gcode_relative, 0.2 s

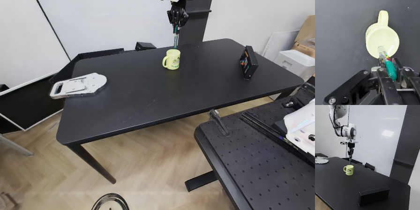R 640 195 215, 1 0 -100, 93 37 1, 17. Camera -55 535 457, 65 -21 -73, -32 -95 -2

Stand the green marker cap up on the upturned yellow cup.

G91 G1 X-0.1 Y-0.1 Z-6.3 A0.0 B0.0 C0.0 S0.0
